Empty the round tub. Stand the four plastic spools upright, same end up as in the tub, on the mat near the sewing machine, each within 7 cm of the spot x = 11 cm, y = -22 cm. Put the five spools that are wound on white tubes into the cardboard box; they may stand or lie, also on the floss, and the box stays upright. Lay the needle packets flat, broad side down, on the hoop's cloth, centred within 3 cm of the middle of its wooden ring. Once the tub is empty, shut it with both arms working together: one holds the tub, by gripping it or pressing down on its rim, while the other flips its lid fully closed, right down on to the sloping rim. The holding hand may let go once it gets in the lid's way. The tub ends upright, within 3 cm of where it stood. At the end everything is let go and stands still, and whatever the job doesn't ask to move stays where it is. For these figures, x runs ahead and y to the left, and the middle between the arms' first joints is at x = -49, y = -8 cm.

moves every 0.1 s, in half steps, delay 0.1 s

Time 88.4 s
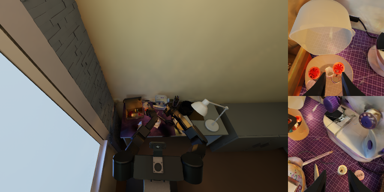C551 R551781423453565561579499562031e618747329 L506792433474561575594500533023e473762341

L509516498
L510512497
L512510496
L512506496499502498495
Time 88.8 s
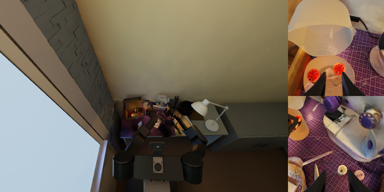C551 R551781423453565561579499562031e618747329 L505793433473561575594501533023e473762342

L512506496497502497495e499494506
L512506496497502497495e501494504
L507494502503502503495
L501498502500500500495
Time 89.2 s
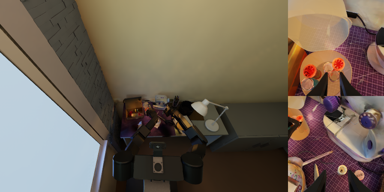C551 R551781423453565561579499562031e618747329 L507794433475562574595500532016e473762342

L504502499499500498495
L504500499499500498495
L503502497500500500495
L503500500500500500495
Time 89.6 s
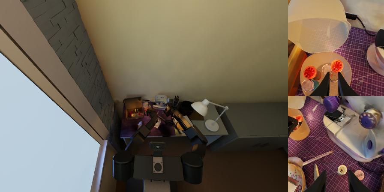C551 R551781423453565561579499562031e618747329 L507794433475562574595500532012e473761342

L503504497
L497486500499500498508
L493468501
L493452504
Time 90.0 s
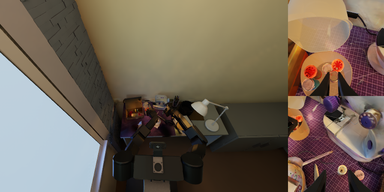C551 R551781423453565561579499562031e618747329 L507793432475565572595500532012e473760343

L488440507505500503500
L492438509507500502500
L496440508506502501500
L495438504e475470526
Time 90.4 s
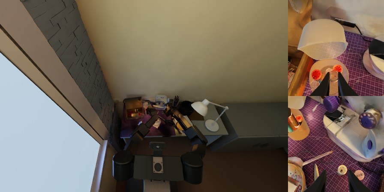C551 R551781423453565561579499562031e618747329 L507784433475564572595500533012e470757346

L491434505505500503500e473464530
R487498500496496498500 L463446505507504502500
R473498499495494497500 L438470499506508501500
R466498502497494497500 L421488495503506503500
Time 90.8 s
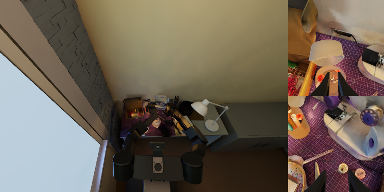C551 R552781423454567559578500562031e617747330 L502772434477562575595499530012e463753350

R444494501496488495500 L420498493501506502500
R422500496494484492500 L433508488500508500500
R413498498494482492500 L428514484499508498500
R439500498495488497500 L441514488
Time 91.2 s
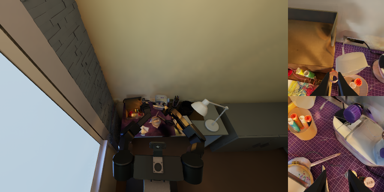C551 R543780422453570554574499567031e614746334 L490771434480562576597500525012e450753348

R446502500495490494500 L437508489501502502500
R439506498491486489500 L441508488500506500500
R413498498491482489500 L421512485500506500500
R430494500495486497500 L431512489
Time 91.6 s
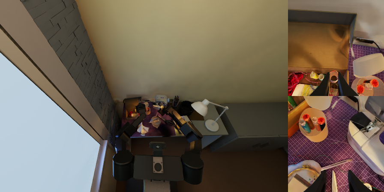C551 R532780422453576545567498574031e607744340 L477771433484562577598500520012e438754344

R436500498493486495500 L439510488500502500500
R436508498490486488500 L444508489499508498500
R422500499491484489500 L426508485500506500500
R403498499492482494500e421488539 L417512487e446508456
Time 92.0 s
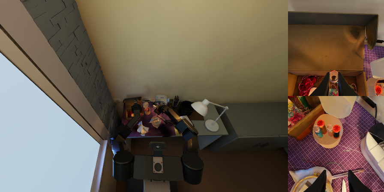C551 R523779422453580538561499579031e599742346 L468771433487562578599500516012e429754339

R419508502492484494500e426490532 L440510487498502501500e464510465
R447516505492492494500 L474512487
R467520514498498494500 L486508489
R474524516 L487508490
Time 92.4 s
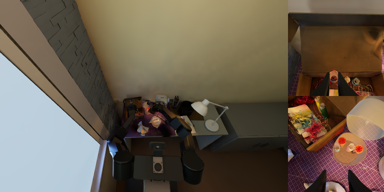C551 R510780422452582530554501584031e588740351 L459772432488562578599500515012e423755335

R471530508 L492508491
R470524504 L492510491
R478512505 L492510491
R481510505 L492510491
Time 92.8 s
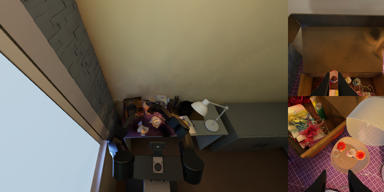C551 R507784424452583529554501584031e583739353 L459772432488562578599500515012e422755334

R481510505 L494508492
R477514503 L497504497
R476514502
R477512503
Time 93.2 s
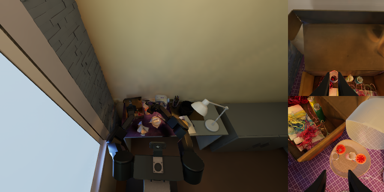C551 R505786425452583530555501584031e581739354 L458773431488562577599500516012e422755334

R481510502
R484506500
R487502500
R486500499
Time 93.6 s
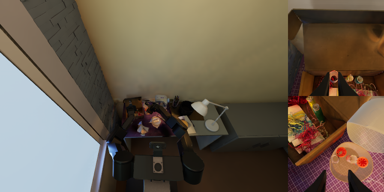C551 R504787425453583530555501584031e579739354 L458773431488562577599500516012e422755334

R486500499
R485500497
R487500497
R494502499
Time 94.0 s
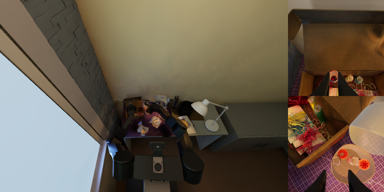C551 R503787425453583529554501584031e579738354 L458773431488562577599500516012e422755334

hold
hold
hold
hold
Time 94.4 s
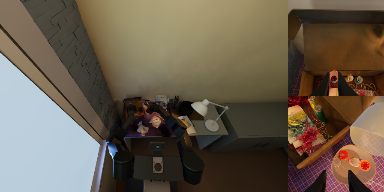C551 R503787425453583529554501584031e577738355 L458773431488562577599500516012e422755333

R493506504500500500495 L503516500
R486512509500500500495 L506534501
R485514510499500498495 L509564498
R491514508499500498495 L514578499
R498512507500502500495 L514570499494498499500
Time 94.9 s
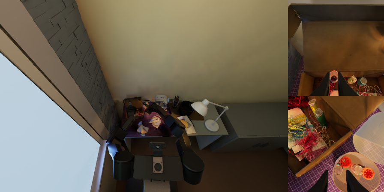C551 R499789427453583529553500585023e574737356 L456780431486560579599502516012e422757332

R502516506 L528556500
R500518503 L528544503
R499516498 L520536499
R499512498 L517534499
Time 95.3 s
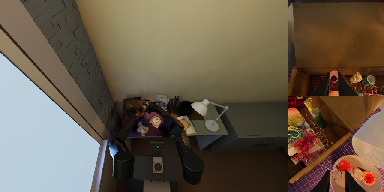C551 R499791428453583530554500584021e572737356 L457788431486560578599502516012e425760330

R500512500 L517528502
R500512500 L518522500
R499508498 L522516498
R502506499497500500495 L520510499497502497514
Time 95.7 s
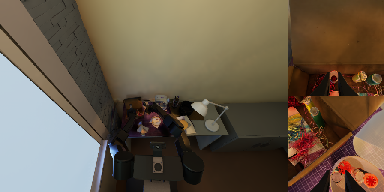C551 R499792428453583530554500584021e571737356 L457790431486561578599502516012e425761330

R502506499497500500495 L520508499497502497512
R502506499499500498495 L518508500497500497507
R500506497500500500495 L518508500
R499504496498500501495 L516506500
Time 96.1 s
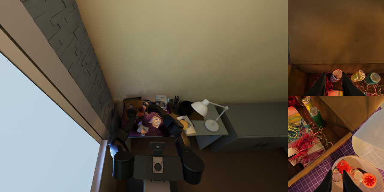C551 R499793428453583530553500585013e571736356 L459791431487561578599501516023e426761330

R500502497499500498495 L507502499
R500500500500500500495
R499500498500500500495
R506486501500500500508 L502484496
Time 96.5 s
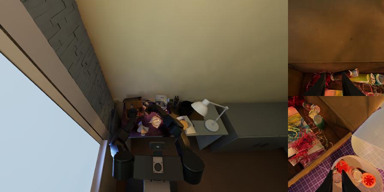C551 R499793428453583530554500584013e571736356 L459791431487561578599501515023e427762330

R508470504 L502466493
R511474507 L503466497
R512482508 L500472503507504502500
R517488512 L497484503
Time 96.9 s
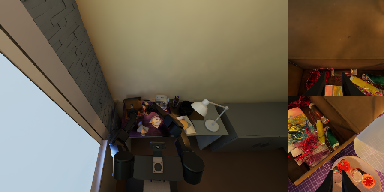C551 R498791427453584528552500586013e571736356 L461790430488563576599499516023e427762330

R517490512 L497486503
R517490512 L497484503
R517490512 L495486504
R513492510 L494490502
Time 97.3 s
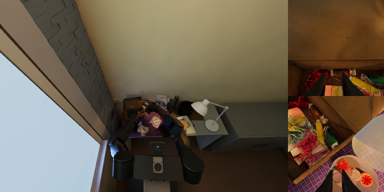C551 R499791427453584529552500585013e572736356 L461789430488563577599499516023e427762330

R504496505 L493494501
L492496499
L493498501
hold
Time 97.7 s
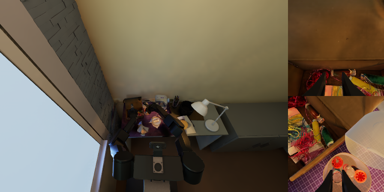C551 R500790428453584529553500585013e572736356 L461789430488562577599500515023e426761330

hold
hold
R500482500 L500472482
R500464500 L505442462
R498448501 L510430453514494501500
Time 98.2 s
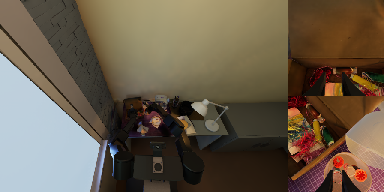C551 R499787428454584528553501585013e573735357 L460784426486563576599501517023e425761329

R501448504 L515442449525486503500
R501452502 L528476439521488501500
R503454500 L529492438516490500500
R479454506504504505500 L525492454513492500500
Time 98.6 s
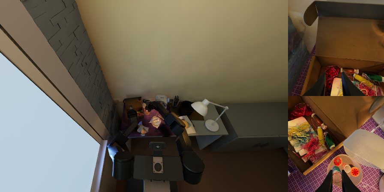C551 R499779428453584529553501585013e575733357 L458773418473549583596503529023e423763326

R460458512506510508500 L524492470509496498500
R463476502504506505500 L523502481
R444490494505502506500 L525508490e518518490
R443498503508506506500 L522510495e518516493
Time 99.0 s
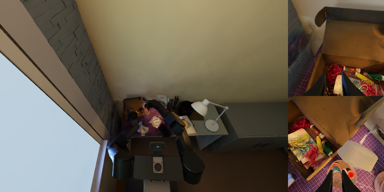C551 R497772431453581534559500580013e573732358 L458771413469542585594503533023e423764324

R446506500505506506500 L522512495499500493500
R455512498502506506500 L517508496
R469514500501506504500 L517510496
R482516497 L513508497
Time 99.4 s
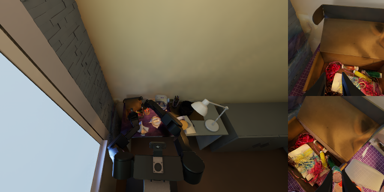C551 R488770433451576542564499577013e568732358 L460772412470544585595502533023e425766323

R482518494498502501500 L506502501
R479518496
R474518493498502501500
R475516495500504503500
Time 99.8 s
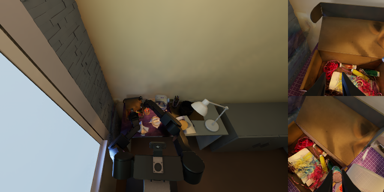C551 R486770434451576543566499575013e565732358 L461772412470544585595501533023e425766323

R475516495
R481518492500502500500e486496501
R488518492e491496502
R493516488499496496500
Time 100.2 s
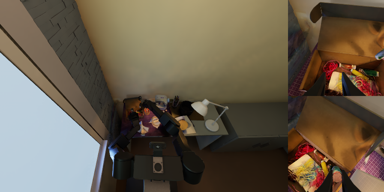C551 R484771435450574545568501573013e563732358 L461772413470544585595501532023e426766323

R495508494
R496508495
R496506495
R496506495
R497506497
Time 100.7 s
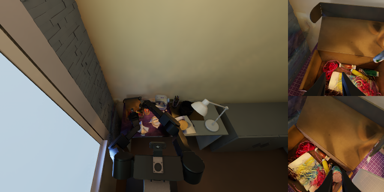C551 R483772434451575545568500574013e563732358 L461772413470544585595501532023e426766323

R499504498
hold
R499502498
hold
R496516498
R493530498
R491552495
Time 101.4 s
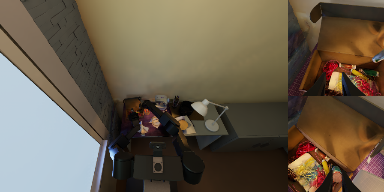C551 R483773435450574545567500574013e562733358 L461772413470544585595501532023e426766323

R487568490
R487568487
R494554492
R497534497
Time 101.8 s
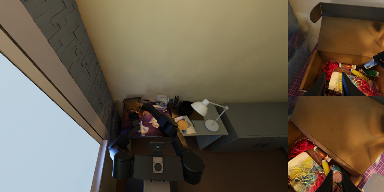C551 R481784434450574545567500574013e559734357 L461772413470544585595501532023e426766323

R499528496
R498522494
R498516494
R493508495499500498514
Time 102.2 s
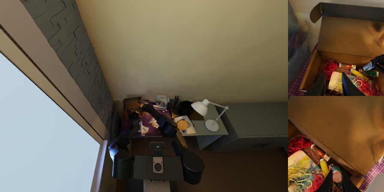C551 R481787434450574545568500574013e558735357 L461772413470544585595501532023e426766323

R495506497499500498512
R493504495499498498507
R497504497
hold
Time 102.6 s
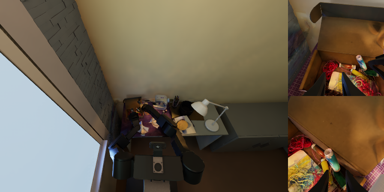C551 R481787433450575545567500574024e557735357 L461772413470544585595501532023e426766323

hold
R502480493
R508460491
R519438482504500505500
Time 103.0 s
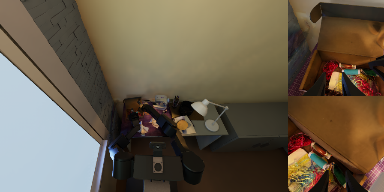C551 R479785431452576543566500575024e560736356 L461772413470544585595501532023e426766323

R550440482504504505500
R557448482502502506500e586512495
R563466482505506506500e581516488 L506502501497504500508
R567480481508508504500 L513502503496508501508
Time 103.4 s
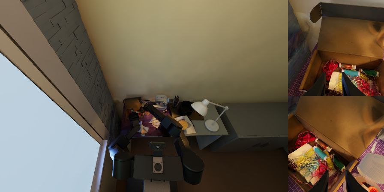C551 R489775429452574547570500571024e572739355 L461772413471544585595501532026e426766323

R575498475505508503500 L512502506496510501505
R559504483503506503500 L505498506498508501500
R560496488503508503500 L508496506497510503500
R568488488504512505500 L518498509493516501500
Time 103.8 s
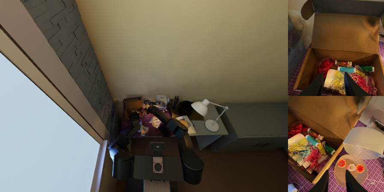C551 R499777425454573550573499568024e582743351 L464774413476547585597502526030e426766323

R584494483505512503500 L520496512494520502500
R569500490504510502500 L512488511498512504500
R562494488503508503500 L506484513498512504500
R567488487505510503500 L511488517495518504500
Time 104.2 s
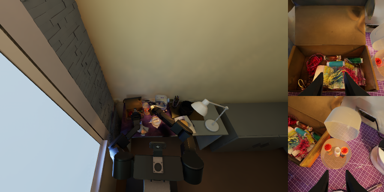C551 R511777422457571555578499562024e594747345 L472777414489553584599501512030e426765324

R583492481507512505500e562526452 L510488518494518505500
R572500490503510503500e548522461 L497488515497512505500
R565498488503510503500 L499490514497512505500
R568488486505512503500 L506498513494516505500
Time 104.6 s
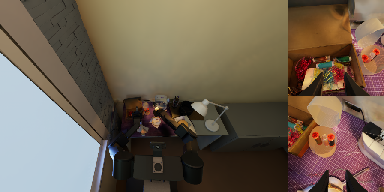C551 R523778419459570559582499557024e602751338 L478776415500557582600501499030e425763327

R584488480505512503500 L507494518494518508500
R572498487503510500500 L494494518495510507500
R566494490504510502500 L492496519495510507500
R568488486507510505500 L502502519492518506500
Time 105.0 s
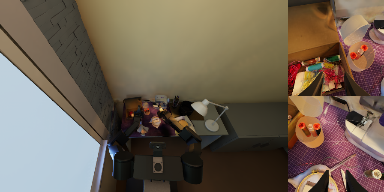C551 R534778416463568563586499551024e610752332 L484776417511561579599502485030e424760329

R584494480505512503500 L505498522492518506500
R588500485503514500500 L507498525491522508500
R568494488504512502500 L516504526488528507500
R534488491504504502500 L514504530488528507500
